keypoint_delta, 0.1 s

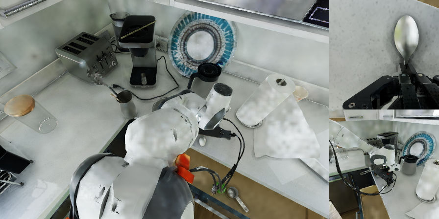R 205 746 363, 0 100 0, -98 0 20, 7. Camera 763, 0 83 56, 100 0 0

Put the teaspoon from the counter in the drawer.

R502473497493501501506501498
